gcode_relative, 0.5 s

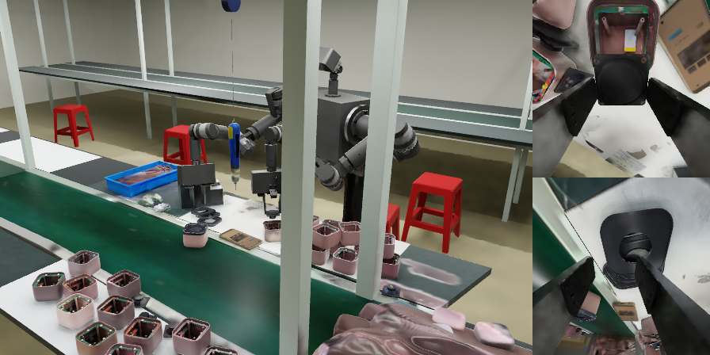R 549 -210 69, 12 25 -96, -99 -2 -12, 42. L 370 86 96, 4 10 -99, 91 -42 0, 52. Camera 1340 1479 853, -53 -78 -34, -83 56 0

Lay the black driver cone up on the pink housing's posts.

T1 G91 G1 X2.3 Y-1.6 Z-3.2 A-0.5 B0.0 C-0.2 S42.0
T2 G91 G1 X1.0 Y0.6 Z-2.8 A0.0 B0.0 C0.0 S39.7
